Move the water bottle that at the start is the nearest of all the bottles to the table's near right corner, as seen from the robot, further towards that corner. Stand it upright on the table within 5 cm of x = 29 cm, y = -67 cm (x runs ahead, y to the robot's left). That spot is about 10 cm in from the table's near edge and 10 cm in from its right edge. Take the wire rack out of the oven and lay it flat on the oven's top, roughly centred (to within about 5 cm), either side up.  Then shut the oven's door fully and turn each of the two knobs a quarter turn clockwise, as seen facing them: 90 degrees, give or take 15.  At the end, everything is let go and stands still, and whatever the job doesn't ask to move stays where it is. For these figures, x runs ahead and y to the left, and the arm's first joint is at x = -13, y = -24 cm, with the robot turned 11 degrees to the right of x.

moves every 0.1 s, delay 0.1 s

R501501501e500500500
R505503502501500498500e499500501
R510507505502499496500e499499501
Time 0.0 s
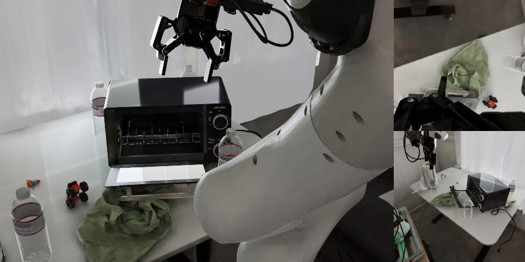C529 R493583449479594474408473474088e544513353

R518513509503498492500e498499502
R526518513505498489500e497498503
R532522518506497486500e495498504
R538524521507495484500e494498504
R543524523508494482500e493497505
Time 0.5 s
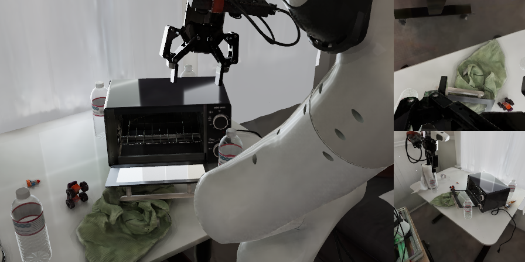C529 R501588453493597478406486470088e543513354

R548524525508492480500e492497505
R552523527509490478500e491497505
R555521529509488477500e490497506
R556519531509486475500e490497506
R556516533509483474500e489497507
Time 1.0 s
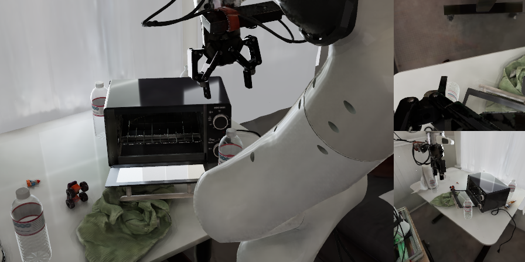C529 R520597462522597489410516460088e541512357

R555512535508481473500e489497508
R553509536507479473500e489497508
R549506537506477472500e489497509
R543503538505474472500e489497509
R537502539504472472500e489497509
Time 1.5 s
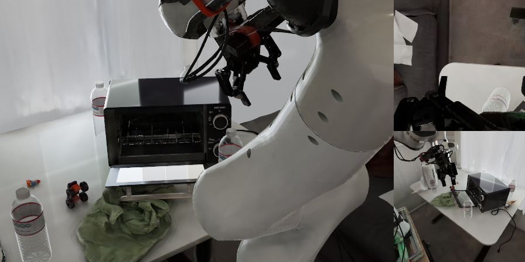C529 R540600476555583508434549444088e538511360

R529501539502470472500e490497509
R522501538500468473500e490497510
R513503537498467474500e490498510
R505505535496466474500e490498510
R498509533495465475500e491498511
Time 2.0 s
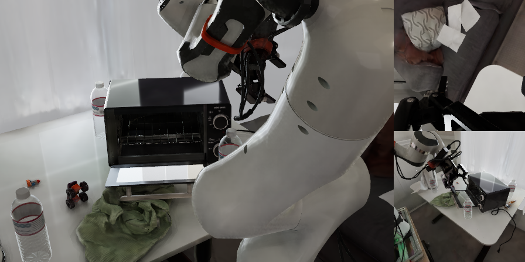C529 R548601490572560535480566428088e535510365

R490513529493464475500e491498511
R484518524491464476500e492498510
R479522519489464477500e492499510
R475526514488464479500e492499509
R472530508487464480500e493499509
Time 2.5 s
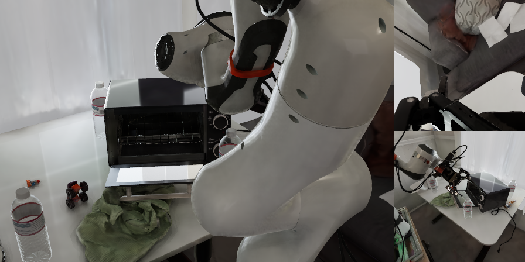C529 R541608500565543563534557426088e532509369

R471534502486465480500e494499509
R471537496486466481500e494499509
R471539491485468482500e494499509
R472540486485469484500e495500508
R474539482485471485500e495500507
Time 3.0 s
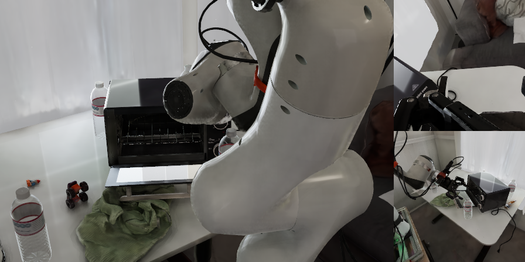C529 R530622498543542580575533442088e530509373

R476538479485473486500e496500507
R479536477486475487500e496500506
R482534476487476488500e497500505
R485531476488478489500e497500505
R489527477489481490500e497500504
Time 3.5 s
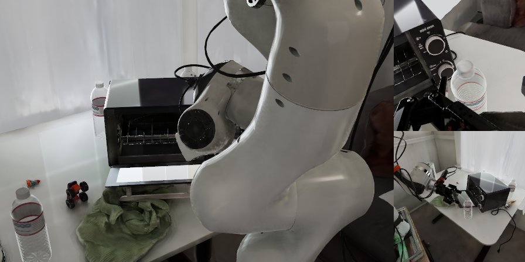C529 R522636490524550583593512466088e529509377

R491523479490484492500e498500503
R493518482492487493500e498500501
R495514485493490495500e499500500
R497509489495493496500e499500499
R499504494497495497500e499500498
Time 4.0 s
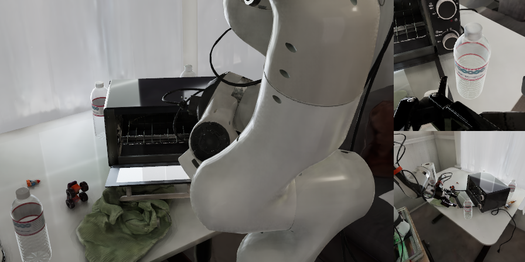C529 R519643484516556581598502480088e529509378

R500501497498497498500
R501500498498498499500
R501500498
R501500498
hold
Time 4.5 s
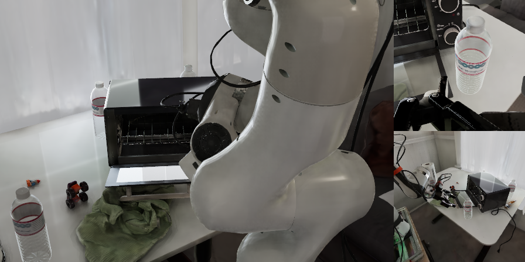C529 R519644483515557580598500481088e528509379

R500498500
R500497501
R499496502
R499496502
R499497502
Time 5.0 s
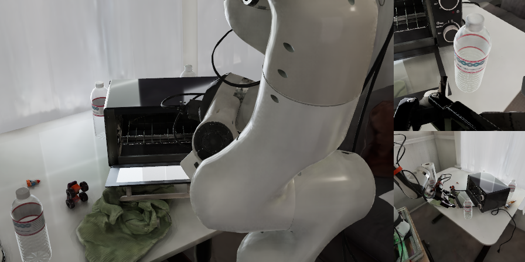C529 R519644483515558580598500482088e528509378

hold
hold
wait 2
R501507510
R502514521
R504523532
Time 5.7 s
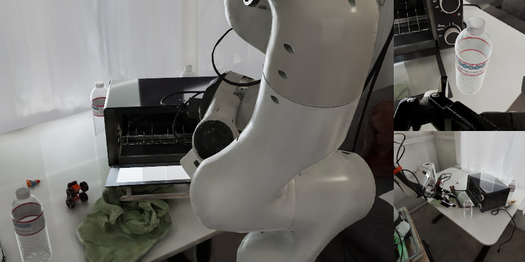C529 R519643484514557581599499483088e528509381

R505531538
R505531531
R505533529
R505530527
R505527525
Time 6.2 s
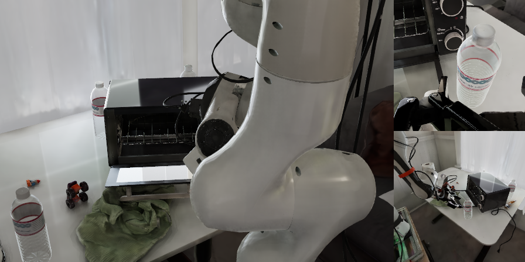C529 R520649494514558580599498484088e527510393

R504522521
R504520518
R503518515
R503516514
R503515512
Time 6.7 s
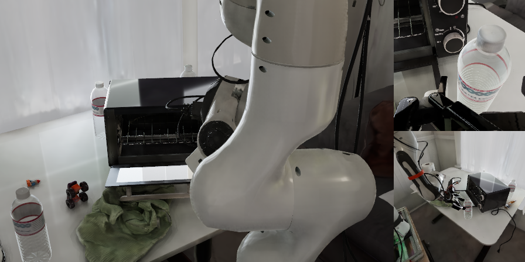C529 R521654500514559580599498484088e526513403

R503514512
R503514511
R503514511
R503513509
R502511507
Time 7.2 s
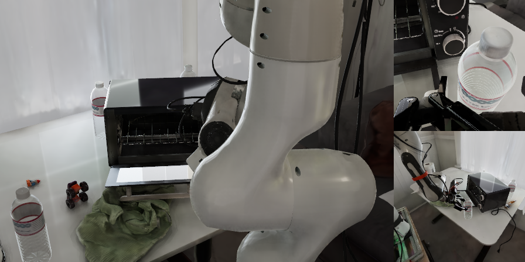C529 R521656503514559580599498484088e526514406

R502510505
R502508503502501502500
R502508503502501502500
R502507502502502502500
R501507501
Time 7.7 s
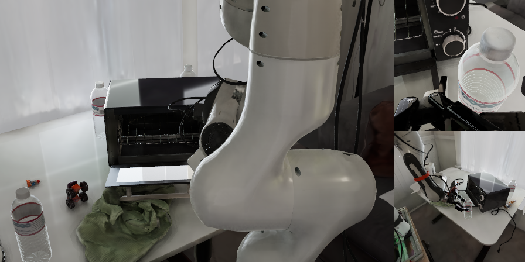C529 R522657504514558580599499483088e526515408

R499506501
R498503501
R497500501
R498499501
R499498500
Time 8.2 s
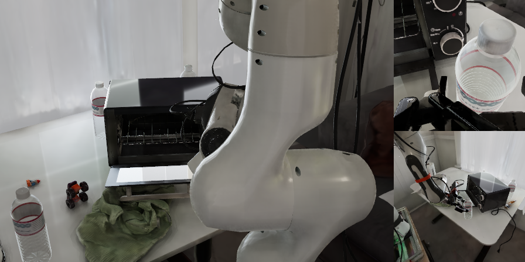C529 R522658504515558580598500482088e526516410

hold
hold
hold
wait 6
R500498499500500500460
R500498499500500500460
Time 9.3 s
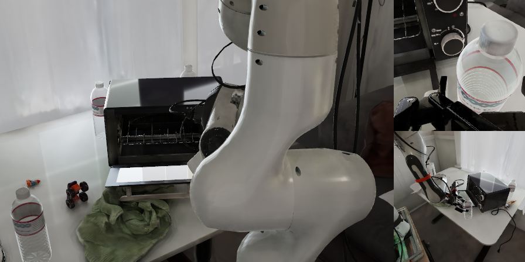C529 R522658504514558580598500482085e526516410

R500498499500500500460
R500499499500500500460
R500499499500500500460
R500500498500500500460
R500500499500500500460
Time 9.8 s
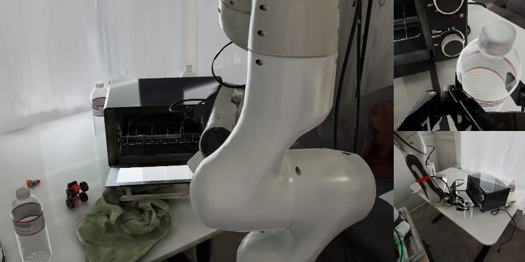C529 R522658504514557581598500482057e526516410

R500500499500500500460
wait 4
R509491504
R518483509500501500490
R531482516500504500490
R541482524500507500490
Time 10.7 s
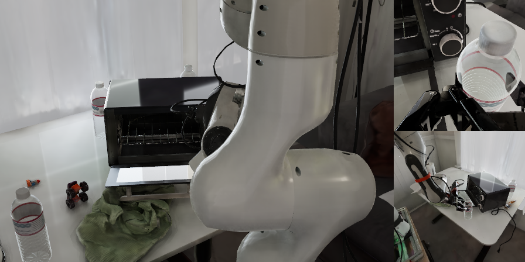C529 R525657504515558580598500481057e527516410

R542483528501508500490
R542486532501508499490
R542489533501508499490
R539493533500507499490
R540496533499507499490
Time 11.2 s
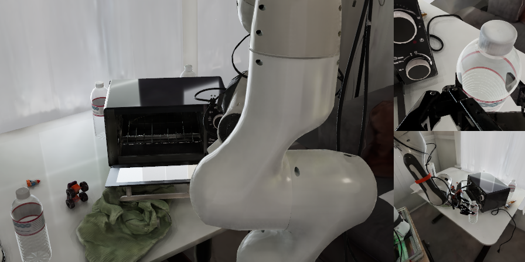C529 R540653511524557579595501470057e530516410

R538498532499507499490
R536499531499506499490
R531500528499505499490
R521500523499503499490
R518499521499503499490
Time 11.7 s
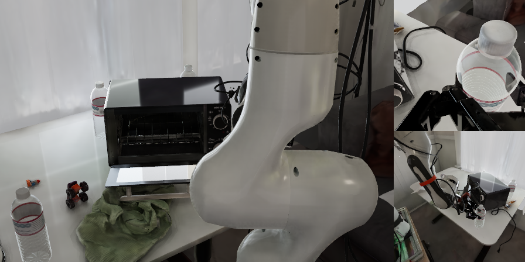C529 R551653517529557577593502463057e532518414

R516498519499503499490
R516497519499503499490
R516497518499503499490
R516498517499503499490
R515498516499503498490
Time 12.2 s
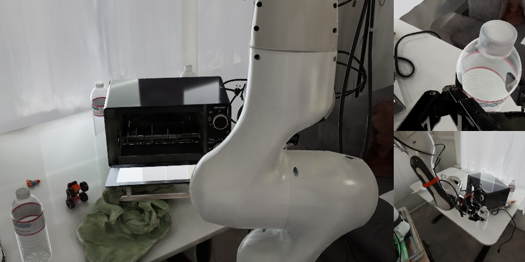C529 R555653520531557576592502461057e533519416

R515498516499503498490
R514498516499503499490e509505508
R511498514e509504507
R509498513
R507497512
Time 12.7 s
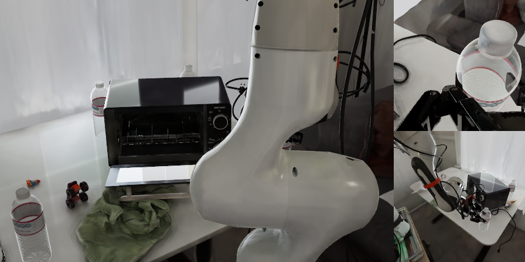C529 R558653521533557575591502459057e534520417

R504497512
R503497512
R503497512
R503498510
R503499507
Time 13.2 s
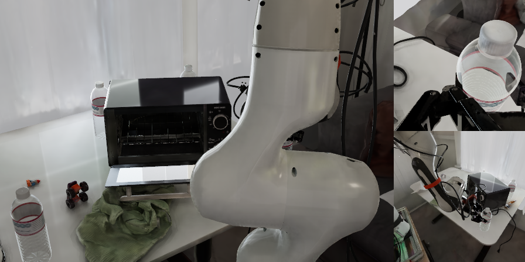C529 R559652524533557575591501459057e535520418

R502501503
hold
hold
hold
hold
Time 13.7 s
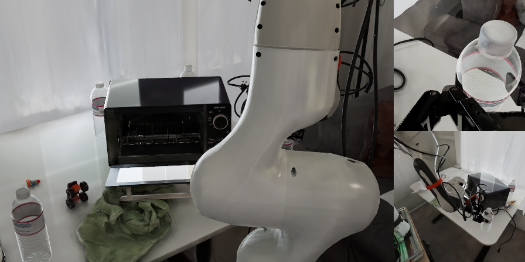C529 R559653525534558574591500459057e535521419

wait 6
R499503499
R499506499
R499509499
R499512499
R500513500
R500513501
R501512502
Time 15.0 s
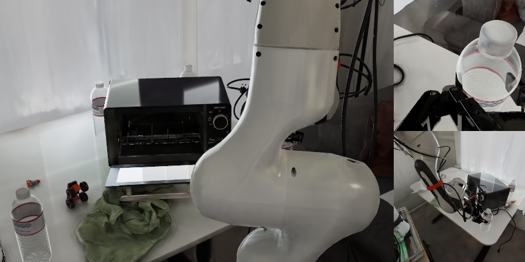C529 R559656523534559573591500459057e535521420

R500508504
R500505504
R500503505
R501502505
R501501505
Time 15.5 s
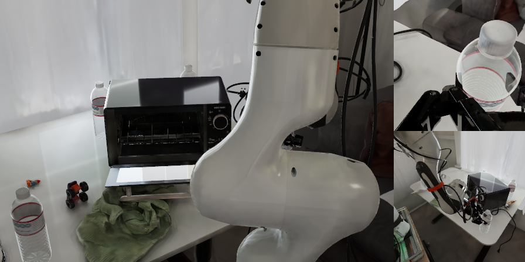C529 R559658523534559573591499459057e536522421

R501501505
R500502504
R499502503
R499502502
hold
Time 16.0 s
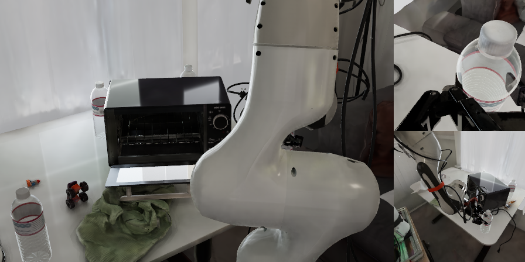C529 R559658524534557574591500458057e536523422

hold
hold
hold
R500501499499500500532
R500501499499500500532
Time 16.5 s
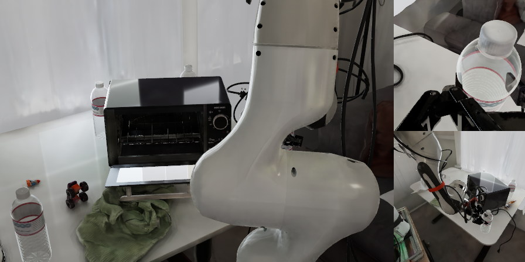C529 R559658525534557575591500459057e536523422

R500501499499500500532
R500502498499500500523
R499504495498500500514
R499504495498500500505
R499504495
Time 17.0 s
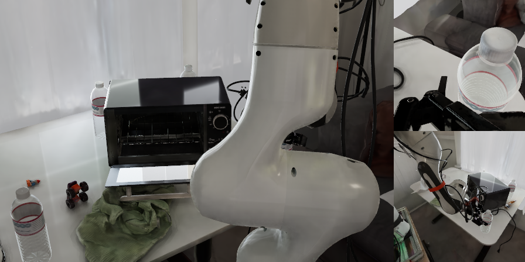C529 R559657526534557575591501459088e536523422

R499504495
R499504495
R500503496
R500502498
hold
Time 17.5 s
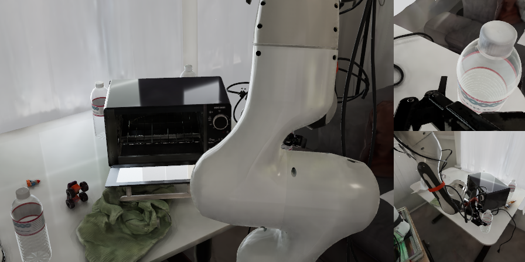C529 R559658524533558575591501459088e535522421

hold
R495490487
R489480474
R480466459
R472453448
R462456457502497499500
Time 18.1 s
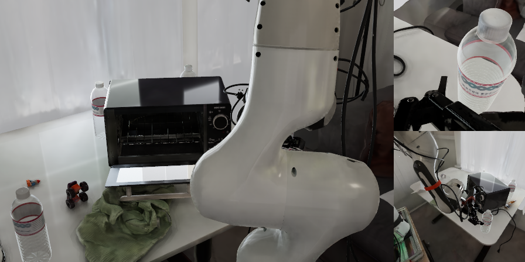C529 R555655517533560573591500459088e534519416

R455463469503494499500
R452474481503492499500
R466484489502495499500
R467492497502495499475
R465496503502494499475
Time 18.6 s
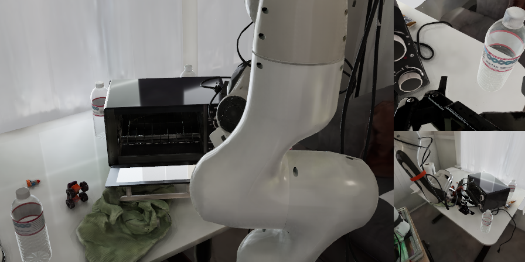C529 R539647509527559576594500466085e530513404

R459499507502493499477
R467499507502494499488
R465500510503494499500
R464502513503494498500
R458503516503493498500
